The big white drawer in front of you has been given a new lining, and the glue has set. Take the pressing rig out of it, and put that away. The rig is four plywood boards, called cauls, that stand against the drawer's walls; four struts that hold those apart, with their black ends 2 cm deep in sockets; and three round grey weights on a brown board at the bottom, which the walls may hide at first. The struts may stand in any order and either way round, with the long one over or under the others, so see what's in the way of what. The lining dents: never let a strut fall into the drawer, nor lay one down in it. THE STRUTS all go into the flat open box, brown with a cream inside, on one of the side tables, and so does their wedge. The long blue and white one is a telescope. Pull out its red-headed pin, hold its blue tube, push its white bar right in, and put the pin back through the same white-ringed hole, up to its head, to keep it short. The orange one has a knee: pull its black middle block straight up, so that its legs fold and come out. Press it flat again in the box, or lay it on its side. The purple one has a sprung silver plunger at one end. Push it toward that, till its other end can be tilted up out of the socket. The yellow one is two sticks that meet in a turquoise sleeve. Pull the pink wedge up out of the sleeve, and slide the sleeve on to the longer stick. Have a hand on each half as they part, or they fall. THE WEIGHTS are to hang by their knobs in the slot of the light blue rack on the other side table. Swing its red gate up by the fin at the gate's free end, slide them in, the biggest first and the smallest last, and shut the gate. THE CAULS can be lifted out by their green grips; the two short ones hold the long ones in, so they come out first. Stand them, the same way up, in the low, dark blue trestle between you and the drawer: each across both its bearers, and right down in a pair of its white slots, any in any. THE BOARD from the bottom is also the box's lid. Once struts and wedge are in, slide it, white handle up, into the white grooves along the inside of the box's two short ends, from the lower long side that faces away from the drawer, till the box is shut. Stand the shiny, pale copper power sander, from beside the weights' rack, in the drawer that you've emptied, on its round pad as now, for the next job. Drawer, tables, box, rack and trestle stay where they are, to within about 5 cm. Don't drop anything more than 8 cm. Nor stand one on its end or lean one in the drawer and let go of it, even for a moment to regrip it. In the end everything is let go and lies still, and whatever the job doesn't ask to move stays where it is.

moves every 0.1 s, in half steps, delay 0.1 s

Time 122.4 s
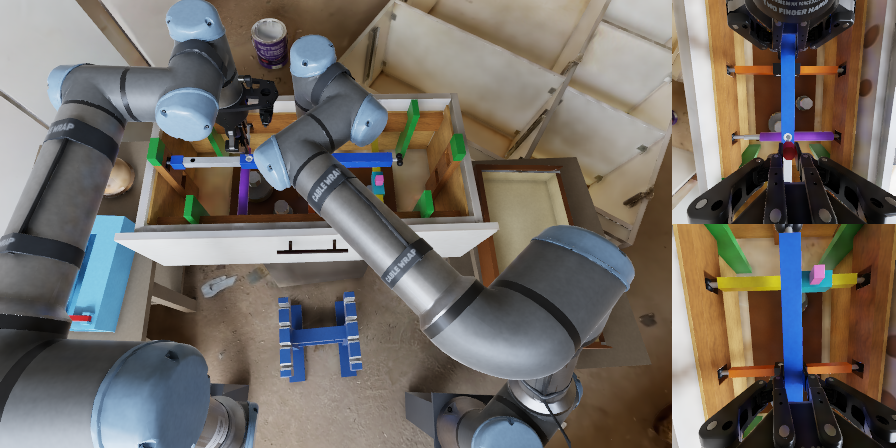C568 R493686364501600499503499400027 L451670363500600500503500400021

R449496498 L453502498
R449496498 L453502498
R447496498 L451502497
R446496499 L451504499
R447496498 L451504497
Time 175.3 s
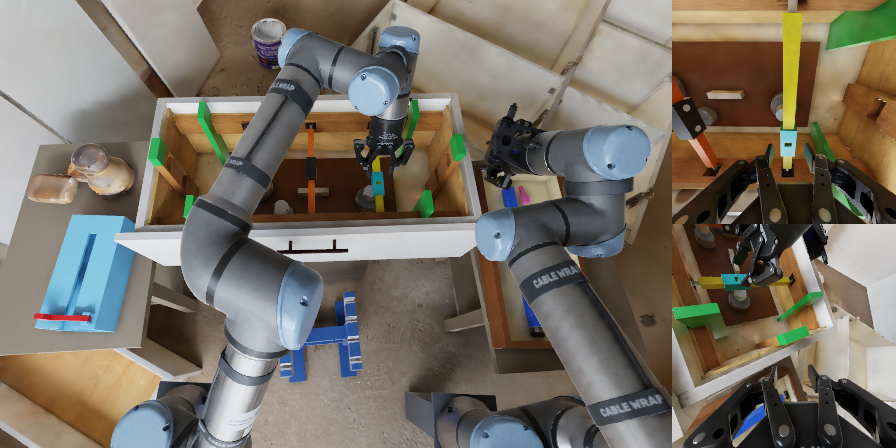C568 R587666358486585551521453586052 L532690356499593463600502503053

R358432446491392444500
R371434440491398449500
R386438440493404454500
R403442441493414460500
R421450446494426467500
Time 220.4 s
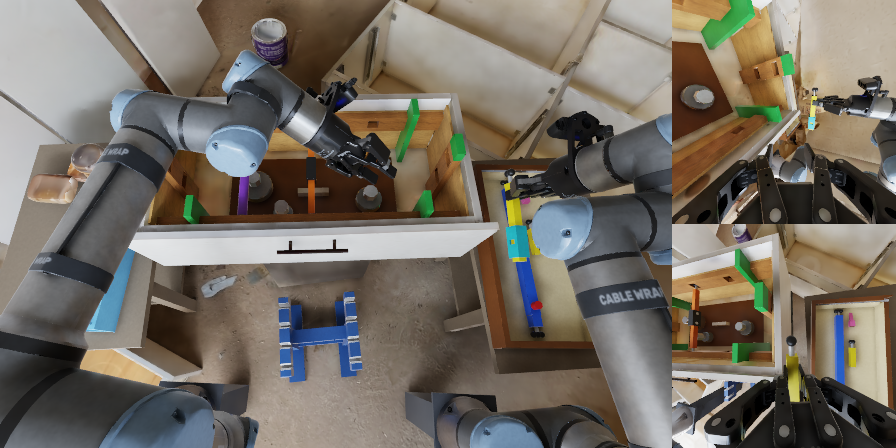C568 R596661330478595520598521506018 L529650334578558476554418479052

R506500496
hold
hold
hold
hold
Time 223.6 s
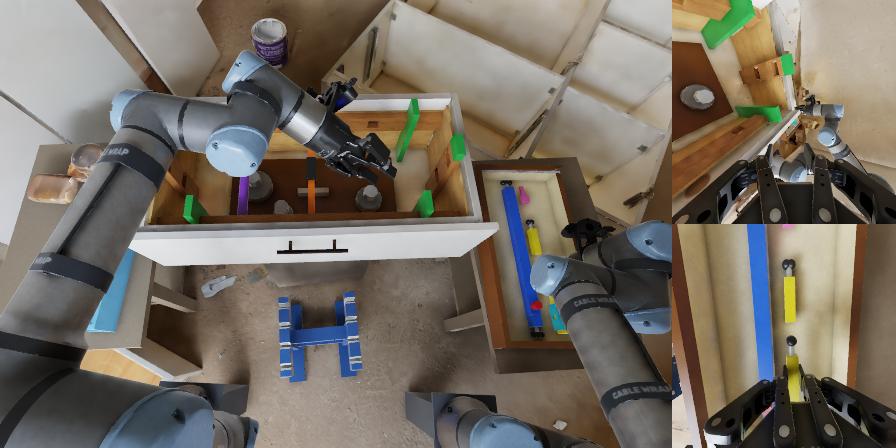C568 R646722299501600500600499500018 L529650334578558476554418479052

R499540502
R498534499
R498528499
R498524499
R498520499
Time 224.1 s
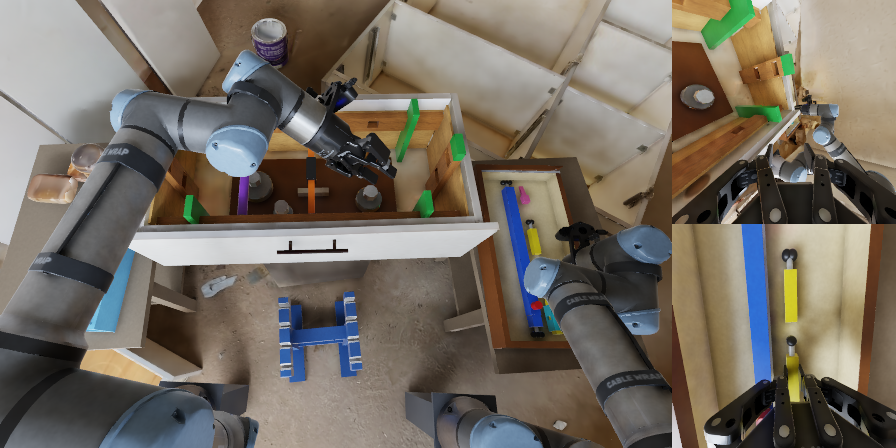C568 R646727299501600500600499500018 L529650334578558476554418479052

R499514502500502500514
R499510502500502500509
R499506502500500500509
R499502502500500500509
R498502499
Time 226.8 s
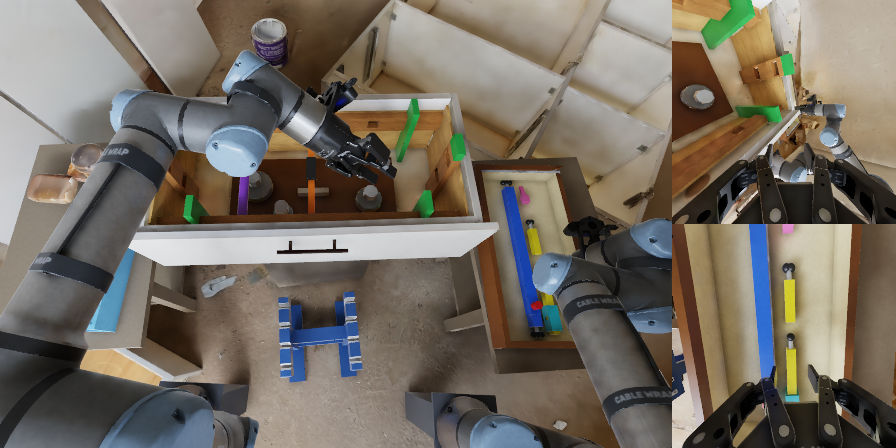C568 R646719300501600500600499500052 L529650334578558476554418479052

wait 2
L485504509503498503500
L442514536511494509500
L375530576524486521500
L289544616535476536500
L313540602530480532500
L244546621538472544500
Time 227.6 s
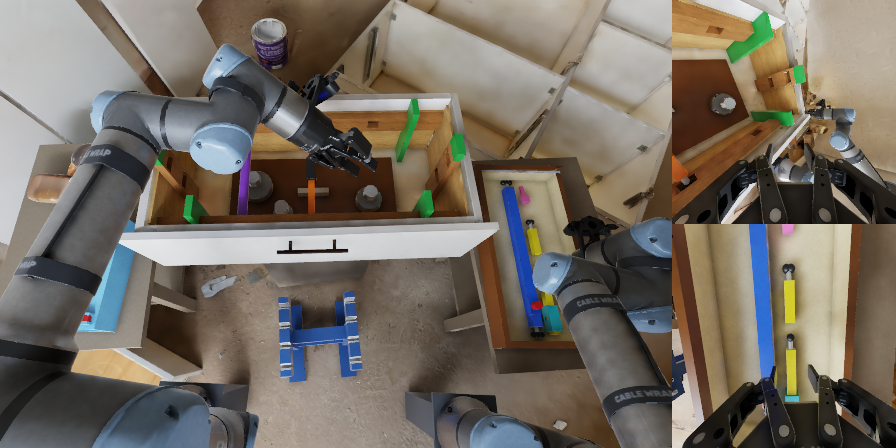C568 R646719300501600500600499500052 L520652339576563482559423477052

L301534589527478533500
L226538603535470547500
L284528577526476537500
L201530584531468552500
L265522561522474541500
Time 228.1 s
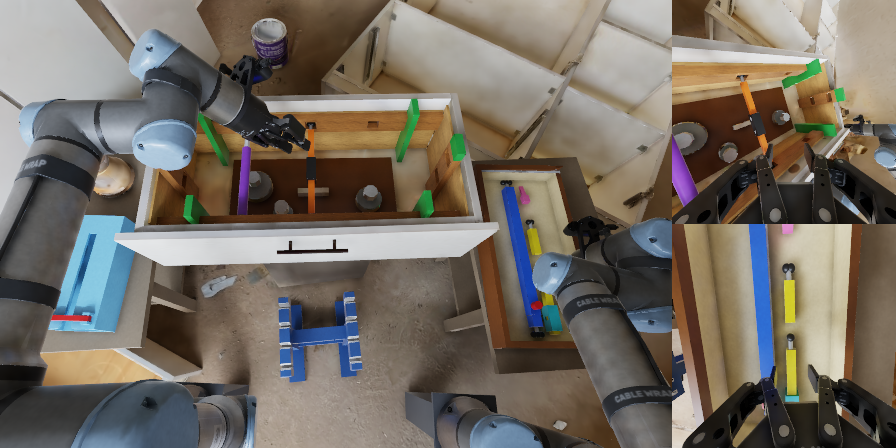C568 R646719300501600500600499500052 L485658356562579504576441474052

L188520559525464556500
L256512540518472544500
L192506528520464556500
L262502514515472543500
L214496501514466551500
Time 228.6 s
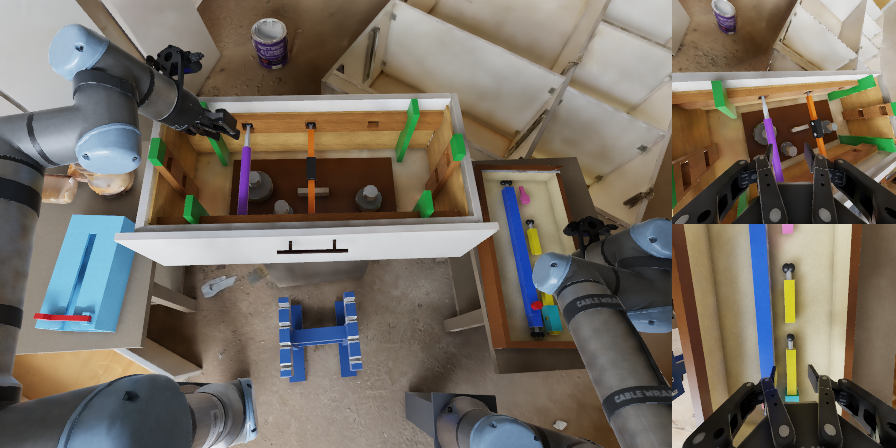C568 R646719300501600500600499500052 L441661365536590524593468482052

L284496495510474539500
L255490481508470542500
L264486469508470542500
L295486467506472537500
L352488471504480528500
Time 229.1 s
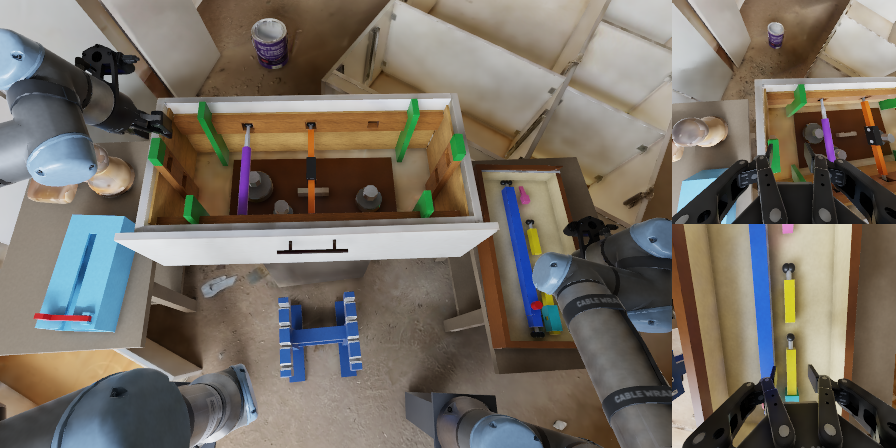C568 R646719300501600500600499500052 L408660365513594532599488495052

L409492480501486518500
L451496488501492509500
L476498495
L488500497
L494500498
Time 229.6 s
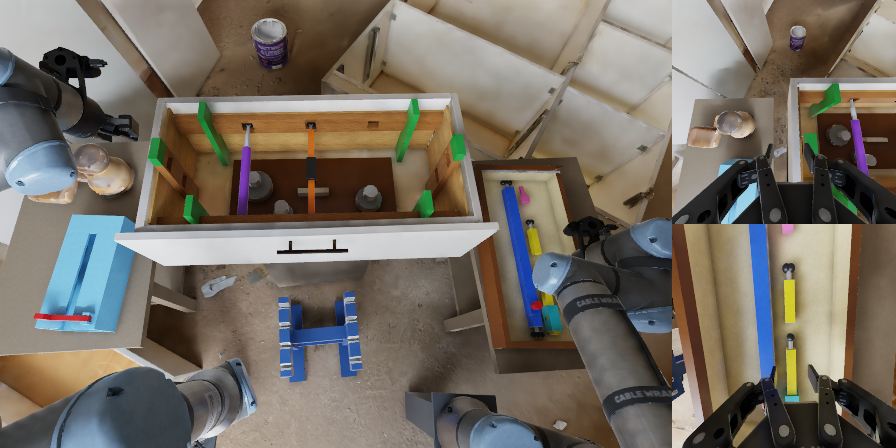C568 R646719300501600500600499500052 L389659362499594534600500503052

hold
hold
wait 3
R491488516
R467454558
R426404616503500497500
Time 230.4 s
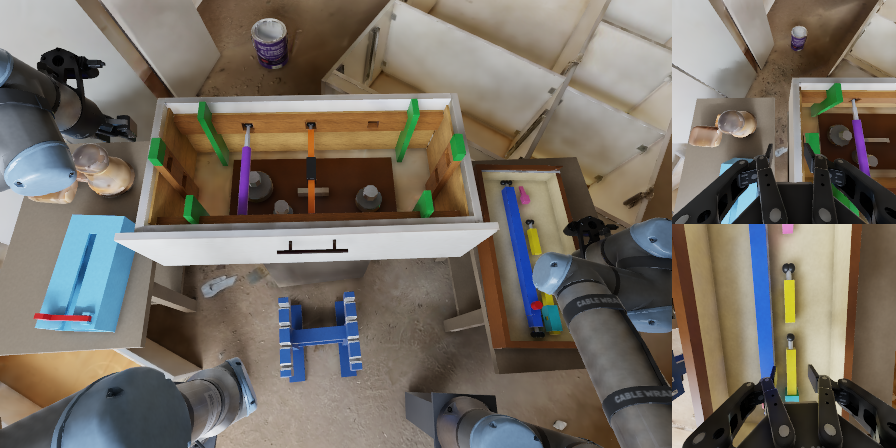C568 R646719300501600500600499500052 L389659361498594534600500504052

R371348672504498495500
R382366648504498495500
R333326667507498494500
R369366619504498495500
R322328627506498496500
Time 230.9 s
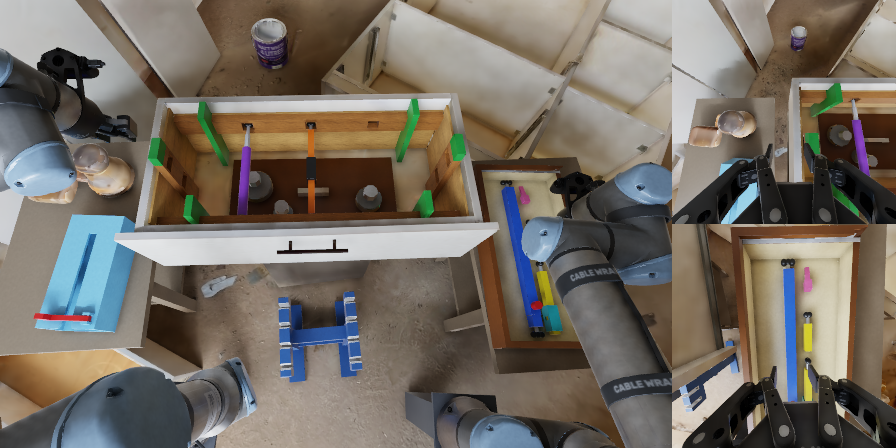C568 R630700321503600503600497500052 L389659361498594534600500504052

R360368592
R316332595505498498500
R358372567
R328350561507498499500
R327348545507498499500
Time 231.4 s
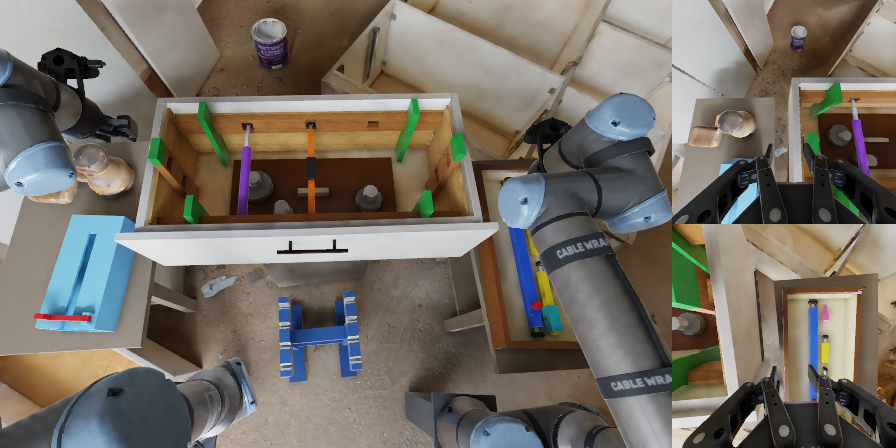C568 R607677336504600505600496501052 L389659361499594534600500504052

R345366533507498499500
R386402520
R429440510
R461468505
R481486503
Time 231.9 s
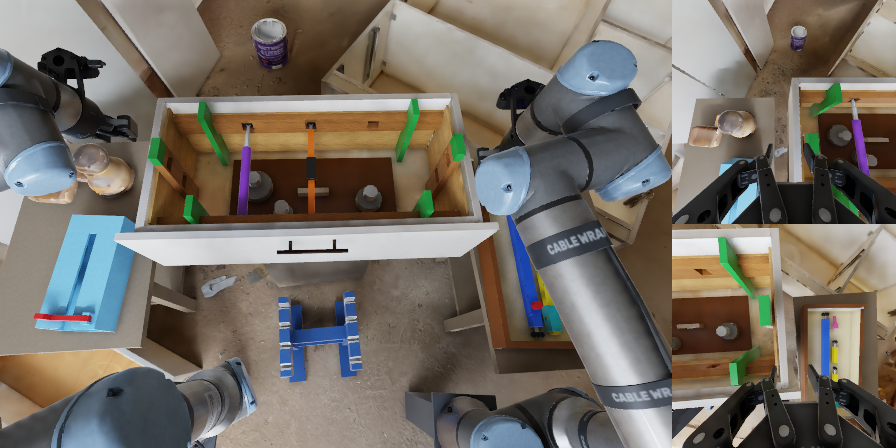C568 R587660341504600509600495502052 L389659361499594534600500504052

R493496501
hold
R504506500
R506506500
R506506500
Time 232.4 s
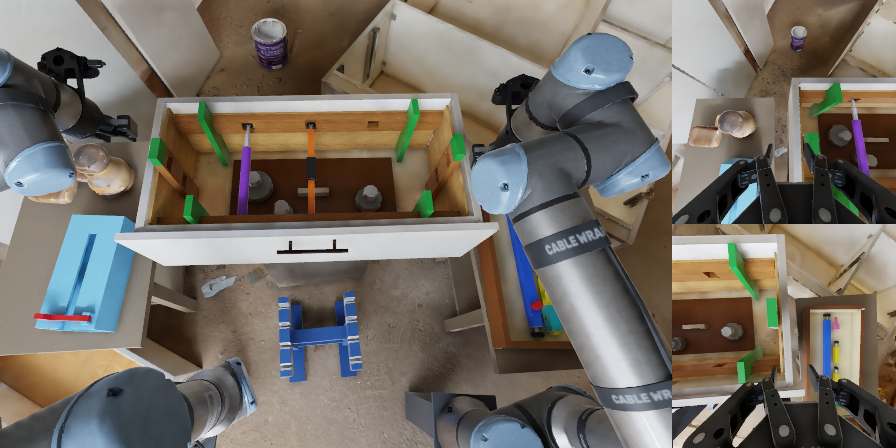C568 R585658341505599509600495502052 L389659361499594534600500504052

R506506500
R504504500
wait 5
R477504514
R417518548502500501500
R325542594506500502500
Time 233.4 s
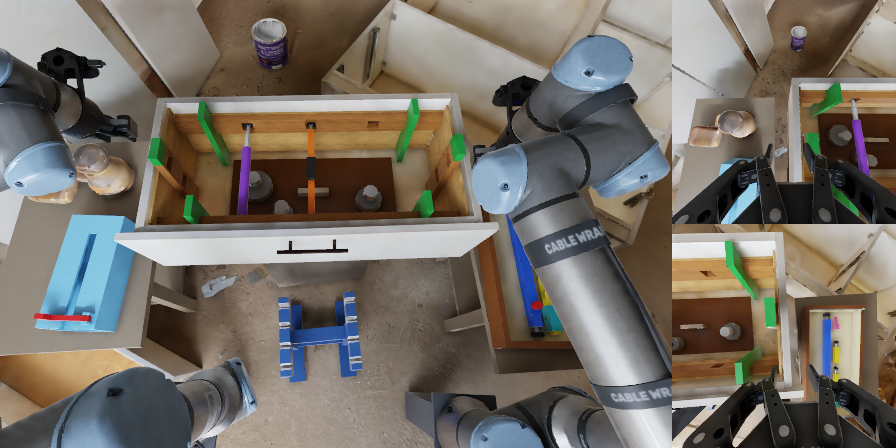C568 R585659342505600509600495502052 L389659361499594534600500504052

R217570630510498502500
R247564609508498501500
R306550578506498500500
R250568572507498503500
R306554550506500502500
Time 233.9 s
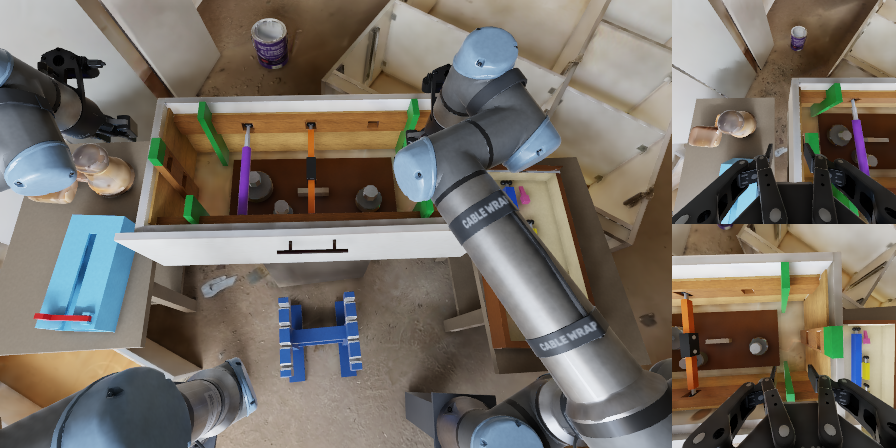C568 R554667356504599512600496502052 L389659361499594534600500504052

R217582550508498506500
R274568534507500505500
R216588523508498506500
R283570512507498505500
R263578497507498505500
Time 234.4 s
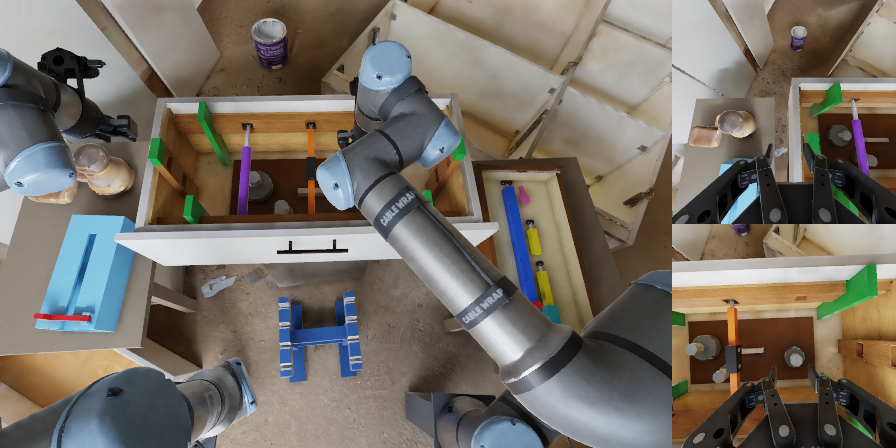C568 R518677363502599515600498503052 L389659361499594534600500504052

R297568489505498504500
R349552489
R400534491
R444518494
R471508497
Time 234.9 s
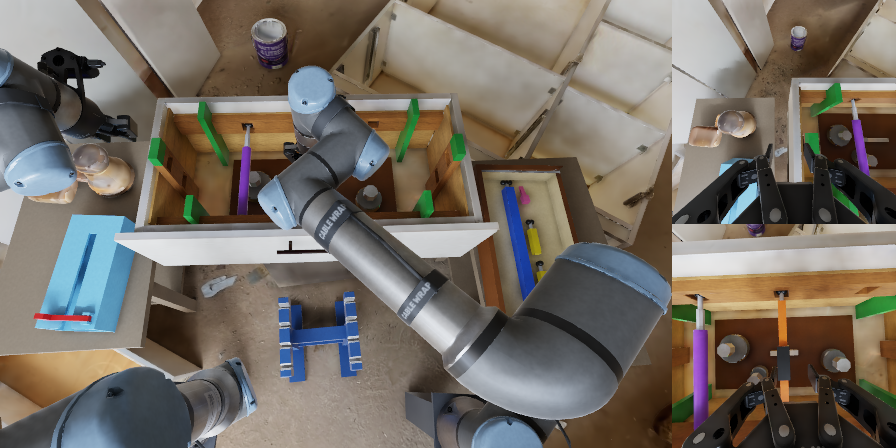C568 R492687362500598517600500504052 L389659361499594534600500504052

R486504498
R493502501
hold
hold
R504498502
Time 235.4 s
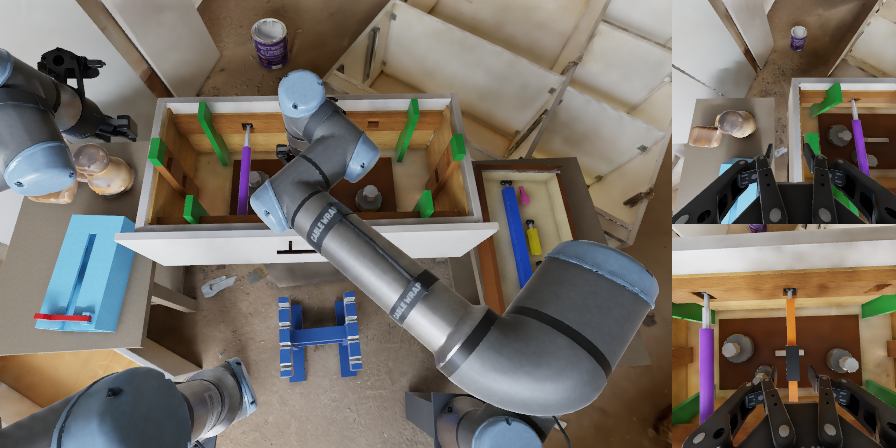C568 R488688362499598518600500504052 L389659361499594534600500504052

R504498500
R504498500
R504498500
R504498500
R504498500
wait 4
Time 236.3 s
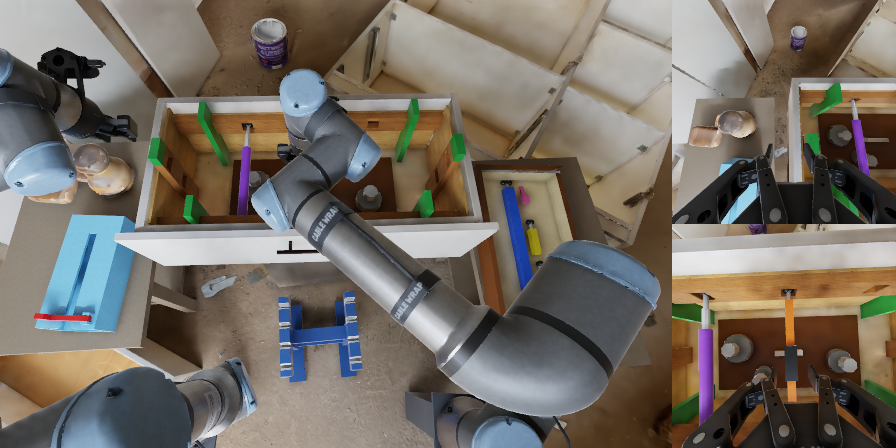C568 R489687362499598518600500504052 L389659361499594534600500504052

hold
R499514502
R498524504
R498536506
R499540508
R499546508
R499548508
R499550508
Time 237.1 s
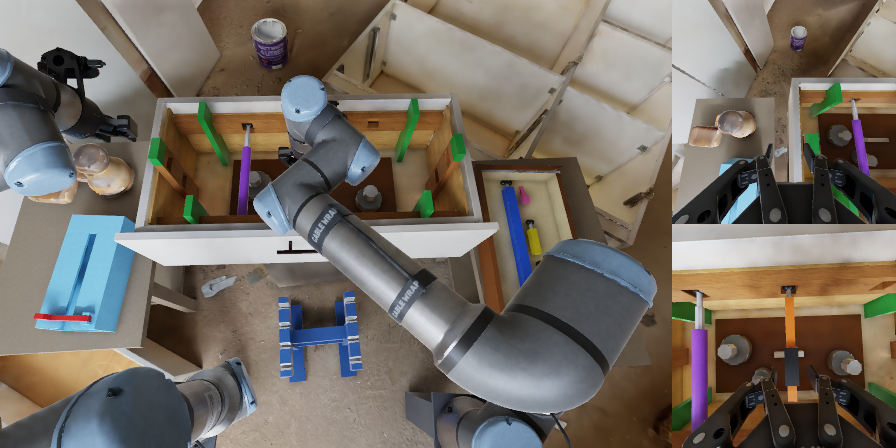C568 R489691363499598518600500504052 L389659361499594534600500504052

R499546508
R500534506500502500460
R500524504500502500460
R499514502500502500460
R499510502
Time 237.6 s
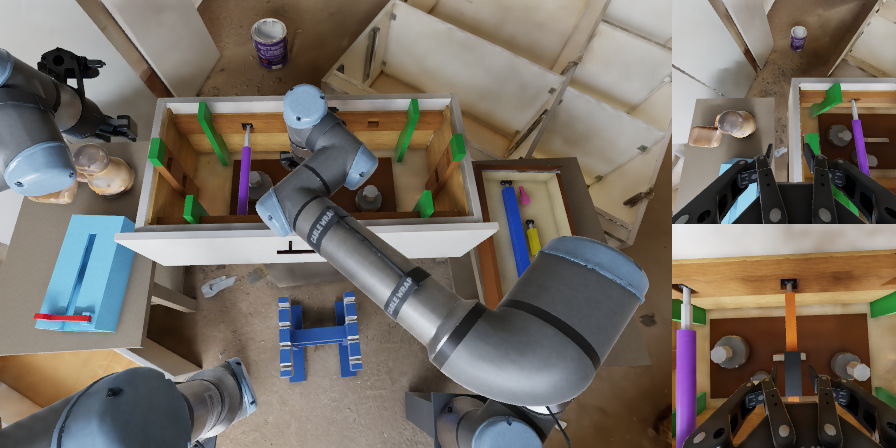C568 R489697364499598518600500504044 L389659361499594534600500504052

R499506502501500498463
R499506502501500498475
R499506502501500498475
R500506500500500500475
R500506500
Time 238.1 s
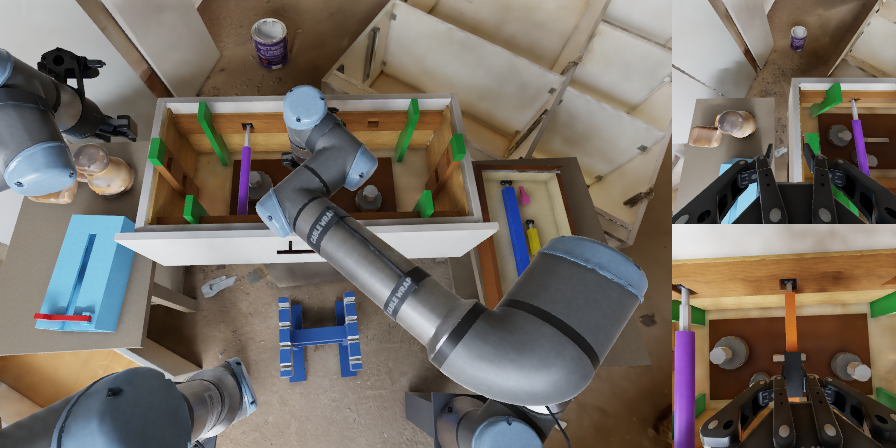C568 R489697364500598518600500503025 L389659361499594534600500504052

R500506500
R500506500
R501506498
R501492498
R501480498
R501468498
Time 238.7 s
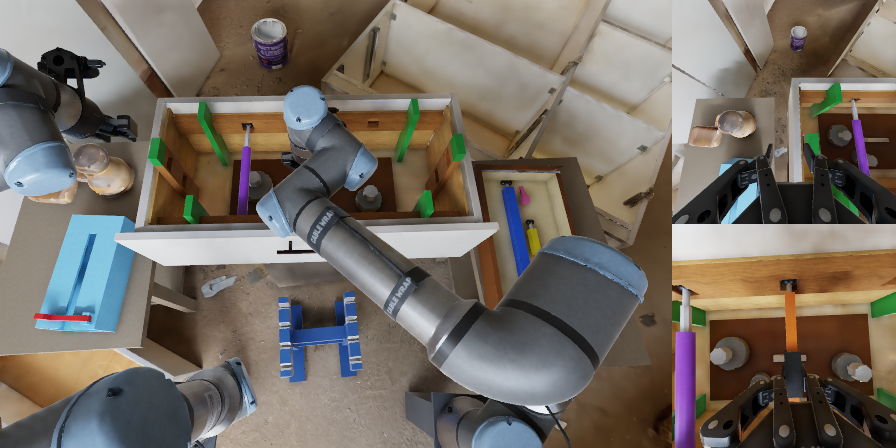C568 R489697364499598519600500503025 L389659361499594534600500504052

R500458500
R497448501
R498444499
R500444500
R500444500
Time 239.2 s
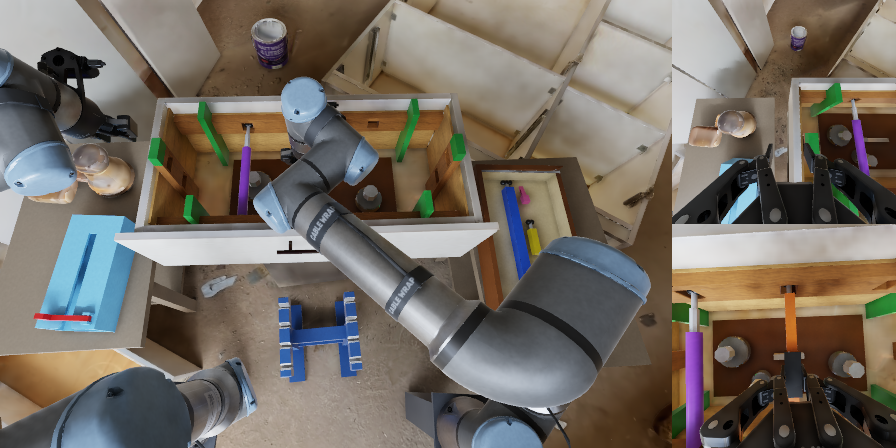C568 R489692364500598518600500503025 L389659361499594534600500504052

R500444500
R498444499
R498442499
R498442499
R498442499
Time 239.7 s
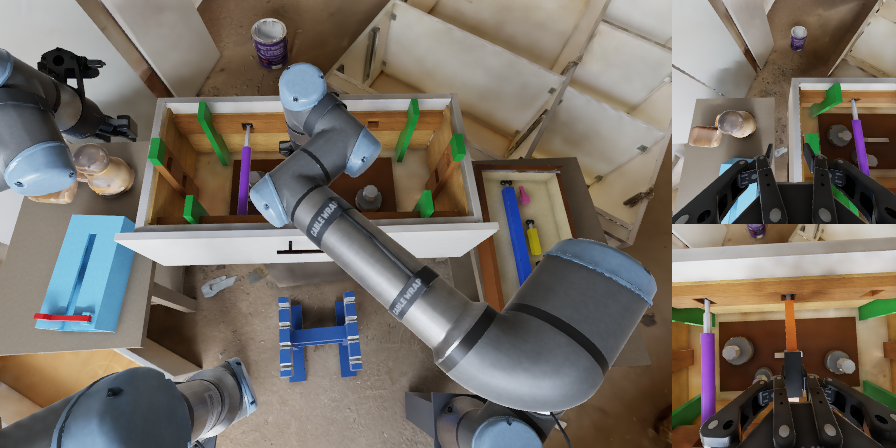C568 R489686364500598518600500503025 L389659361499594534600500504052

R498442499
R498442499
R500444500
R500456500
R500468500
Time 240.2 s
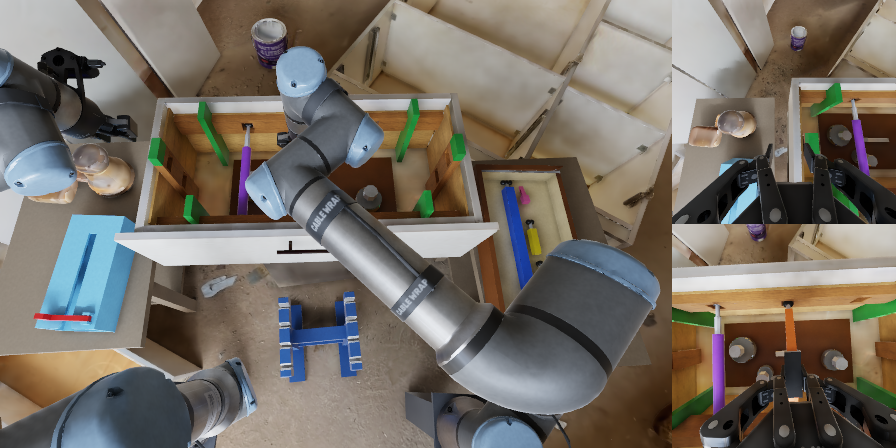C568 R489678364500598518600500503025 L389659361499594534600500504052

R498478499
R498484499
R498490499
R500494500
hold
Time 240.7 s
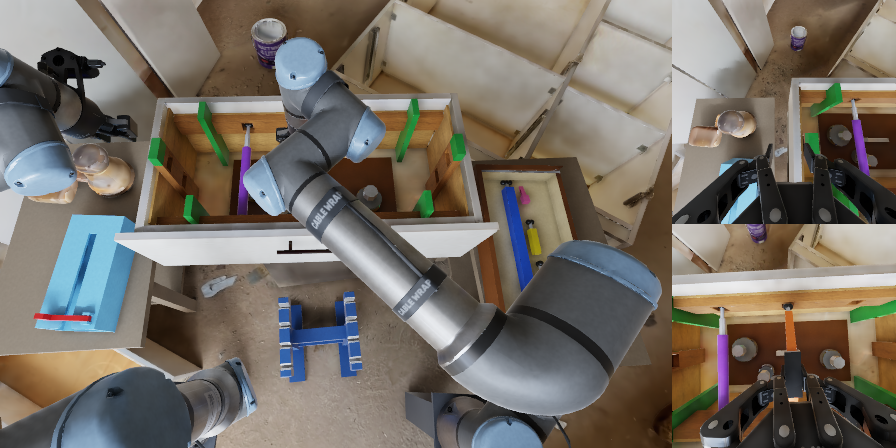C568 R489674364500598518600500503025 L389659361499594534600500504052

hold
hold
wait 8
R520490499
R577462502
R662424496
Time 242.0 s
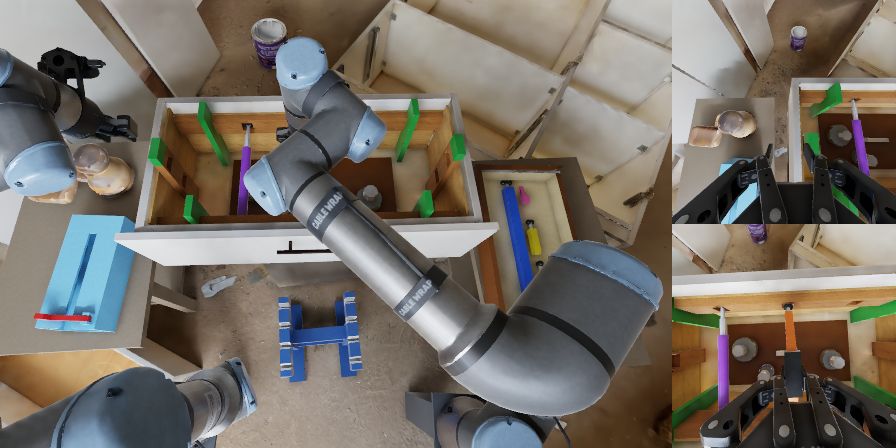C568 R489674364499598518600500503025 L389659361499594534600500504052

R759382480498502499490
R730396478
R792376448
R721408453
R779392416
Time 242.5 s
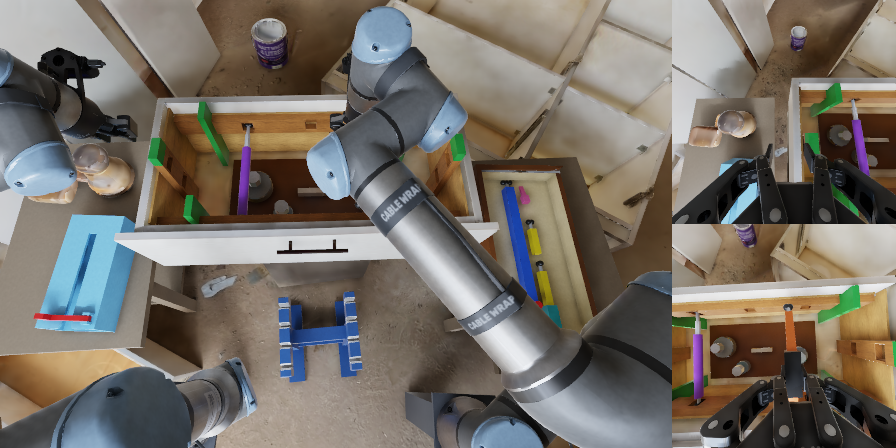C568 R521660362500598518600500502025 L389659361499594534600500504052

R714418428
R766406385498502499490
R704430405
R743422363
R682442389
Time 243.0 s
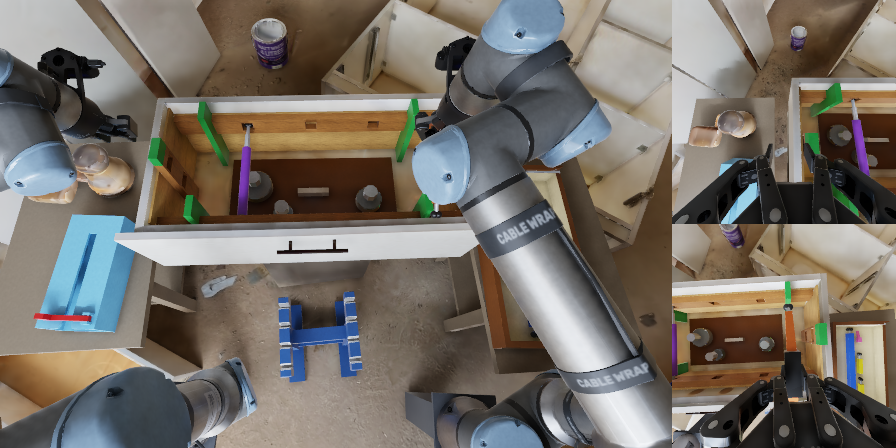C568 R558646349500599517600500502025 L389659361499594534600500504052

R708440352
R709446329500502500490
R665460358
R648468358
R610478385
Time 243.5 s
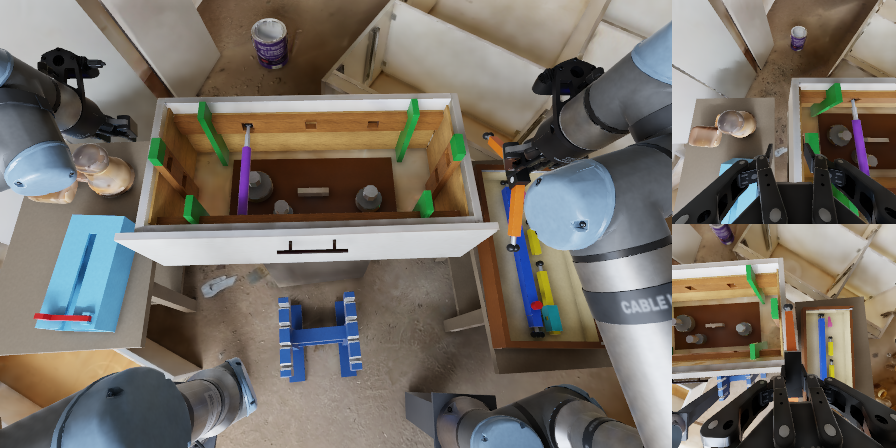C568 R588637328500599517600500501025 L389659361499594534600500504052

R575486418
R546492447
R523496471
R511498485
R504500495
